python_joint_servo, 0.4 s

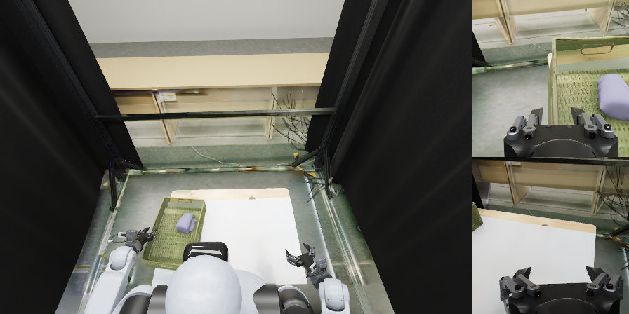R joints -119 69 70 135 27 -30 -34, 303 -328 224, 79 22 -57, 27 -96 1, 90. L joints 89 -47 -44 -108 -41 35 4, 457 404 116, 75 -9 -66, -12 -99 0, 46. Camera -106 -67 1324, 67 0 -75, -1 -100 -2
right.servo_j([-2.074, 1.201, 1.224, 2.361, 0.473, -0.530, -0.588])
right.gripper.move(0.090)
left.servo_j([1.551, -0.822, -0.766, -1.879, -0.708, 0.615, 0.065])
left.gripper.move(0.046)

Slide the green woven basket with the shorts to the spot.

right.servo_j([-2.105, 1.167, 1.219, 2.361, 0.515, -0.509, -0.544])
left.servo_j([1.472, -0.766, -0.648, -1.804, -0.765, 0.559, 0.006])
left.gripper.move(0.000)
